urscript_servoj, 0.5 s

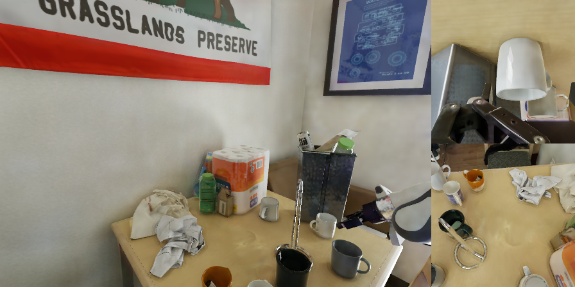R joints -82 45 39 -136 -28 205 -32, 542 -305 92, 73 -3 -68, 2 100 -2, 87. Camera 257 577 573, 77 -60 -21, -61 -79 2
servoj([-1.4261, 0.7818, 0.6746, -2.3705, -0.4847, 3.5787, -0.5504])
rq_move(1)

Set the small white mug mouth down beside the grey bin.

servoj([-1.4643, 0.8876, 0.7261, -2.2828, -0.5395, 3.5751, -0.5548])
